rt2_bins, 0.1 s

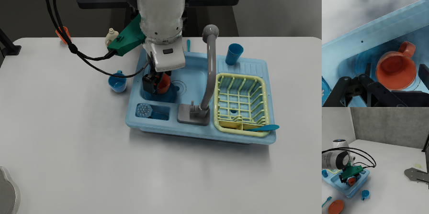R 519 -15 72, -1 -1 -100, -84 54 0, 78. Camera 867 -19 590, -46 0 -89, 1 100 0

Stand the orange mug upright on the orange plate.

0 128 128 128 128 128 128 145
